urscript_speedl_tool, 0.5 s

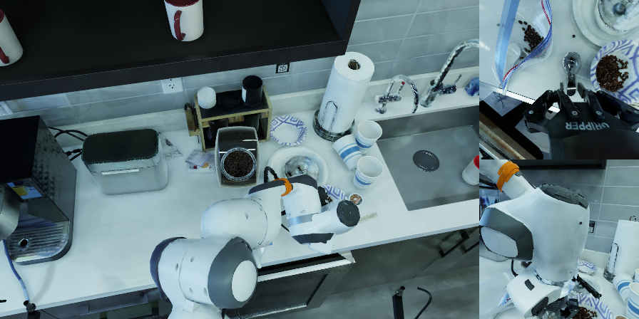R 217 1215 504, -16 95 26, 87 1 49, 41. Camera 1251, 0 84 54, 100 0 0

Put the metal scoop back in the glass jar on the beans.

speedl(in_tool([-0.005, 0.001, 0.016, 0.00, 0.00, 0.00]), a=5)
rq_move(137)
